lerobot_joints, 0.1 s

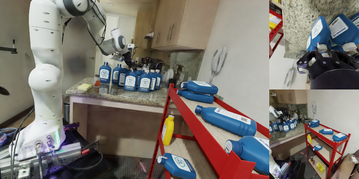R joints -25 -1 35 -121 -30 153 45, 668 97 196, 60 -13 -79, 24 97 2, 40. Camera -196 -661 342, 75 61 -27, 66 -74 15
{"j1.pos": -24.9, "j2.pos": -1.0, "j3.pos": 34.8, "j4.pos": -121.2, "j5.pos": -29.6, "j6.pos": 153.3, "j7.pos": 45.4, "grip.pos": 47}

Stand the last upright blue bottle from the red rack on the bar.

{"j1.pos": -24.9, "j2.pos": 0.5, "j3.pos": 34.8, "j4.pos": -120.7, "j5.pos": -29.4, "j6.pos": 155.1, "j7.pos": 44.3, "grip.pos": 2}
